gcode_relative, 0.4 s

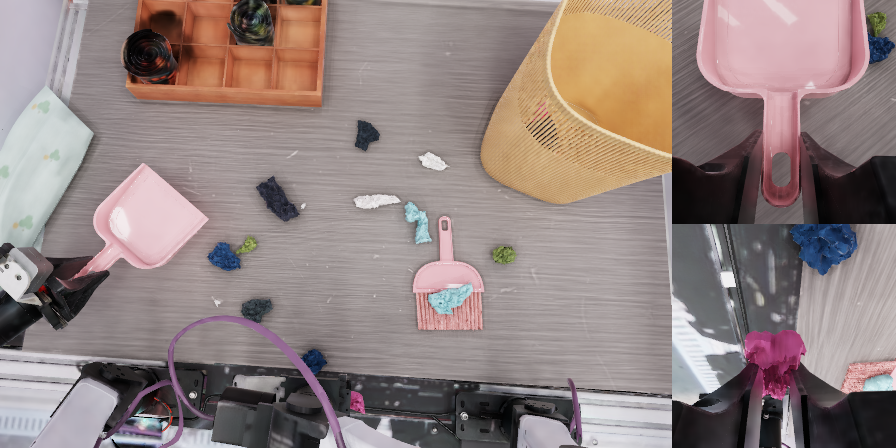R 26 -15 76, -1 -2 -100, 100 1 -1, 18. L 187 361 112, 72 -52 -46, -59 -81 0, 25. Camera 161 -1 751, 18 1 -98, 7 -100 0

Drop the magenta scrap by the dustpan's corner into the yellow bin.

T1 G91 G1 X-0.2 Y0.1 Z-0.5 A0.0 B0.0 C0.0 S12.3
T2 G91 G1 X0.0 Y0.0 Z0.0 A0.0 B0.0 C0.0 S0.0
